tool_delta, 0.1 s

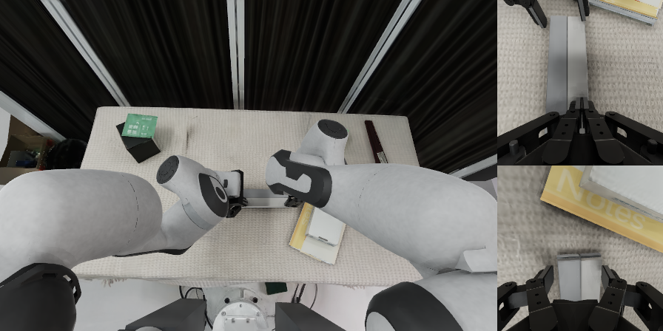R 143 830 222, -16 97 -20, 0 -20 -98, 58. L -3 825 194, 50 87 -1, -2 -1 -100, 1. Camera 863, 2 93 36, 100 -2 0

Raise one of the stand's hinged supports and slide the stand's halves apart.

R499494503499500500500 L496497510501501498499
